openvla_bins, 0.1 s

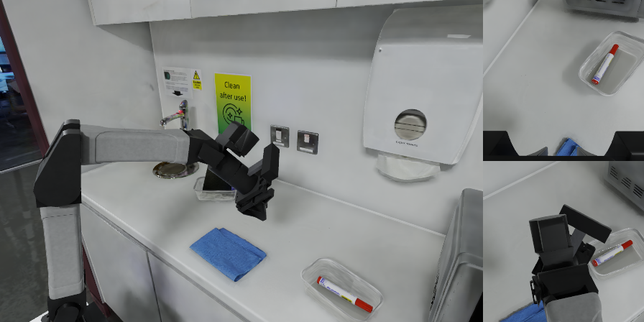R 52 128 712, 72 58 38, -13 65 -75, 35. Camera 597, -2 -91 -42

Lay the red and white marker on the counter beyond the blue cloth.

138 132 125 131 138 133 127
